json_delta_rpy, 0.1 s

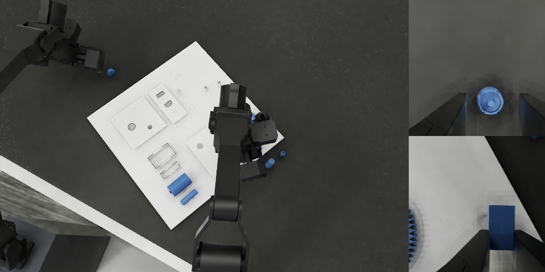R 445 -215 43, 22 -37 -90, -86 -52 1, 9. L 527 323 33, 36 6 -93, 12 -99 -2, 25. Camera 185 -180 897, 27 11 -96, 34 -94 -1

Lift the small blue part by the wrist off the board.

{"right": {"position": {"x": -0.2, "y": 0.0, "z": 4.9}, "grip": 0.04}, "left": {"position": {"x": -0.1, "y": 0.0, "z": 6.1}}}
